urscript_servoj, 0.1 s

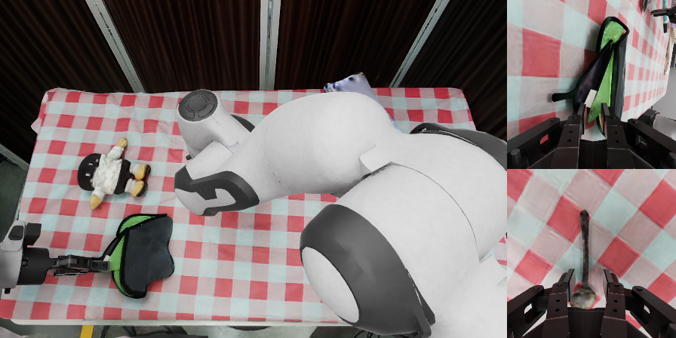R joints 23 31 15 -120 -15 149 60, 452 113 30, 1 0 -100, -82 -57 -1, 34. L joints 26 18 27 -153 -46 114 42, 215 359 38, 11 -79 -60, 9 -60 80, 18. Camera 109 -7 895, 39 3 -92, 5 -100 -1
servoj([0.4010, 0.5373, 0.2623, -2.0966, -0.2696, 2.6051, 1.0393]) # right
rq_move(154) # right
servoj([0.4528, 0.3117, 0.4628, -2.6733, -0.8054, 1.9906, 0.7401]) # left
rq_move(201) # left

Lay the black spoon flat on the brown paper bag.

servoj([0.4056, 0.5644, 0.2577, -2.0762, -0.2732, 2.6113, 1.0413]) # right
servoj([0.4528, 0.3117, 0.4635, -2.6735, -0.8054, 1.9906, 0.7392]) # left
rq_move(254) # left
